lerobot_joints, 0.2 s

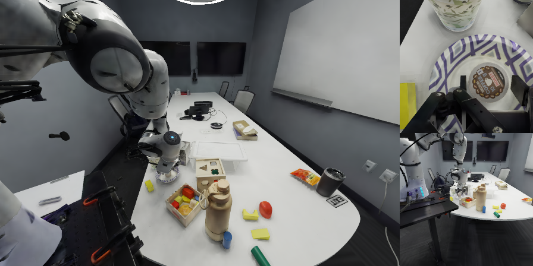R joints -26 54 35 -128 45 181 52, 481 145 43, 9 45 -89, 98 -21 -1, 62. Camera 221 -412 597, 62 64 -45, 72 -70 -1
{"j1.pos": -26.1, "j2.pos": 54.3, "j3.pos": 35.5, "j4.pos": -128.2, "j5.pos": 44.6, "j6.pos": 181.4, "j7.pos": 51.6, "grip.pos": 70}

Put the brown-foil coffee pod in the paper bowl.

{"j1.pos": -27.8, "j2.pos": 48.4, "j3.pos": 36.0, "j4.pos": -132.0, "j5.pos": 45.1, "j6.pos": 178.7, "j7.pos": 52.3, "grip.pos": 70}
